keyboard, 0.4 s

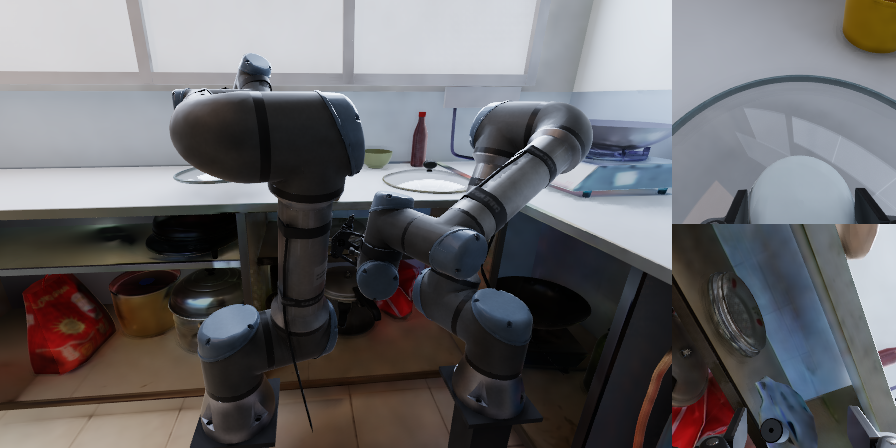R 93 352 839, 6 14 99, 39 -91 11, 70. L -331 165 1041, -45 77 45, 71 0 70, 73. Camera 935, 0 35 94, 100 0 0

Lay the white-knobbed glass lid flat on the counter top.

R> d8 f15 w12 k3 e3 j2 L> a9 f14 w8 x40
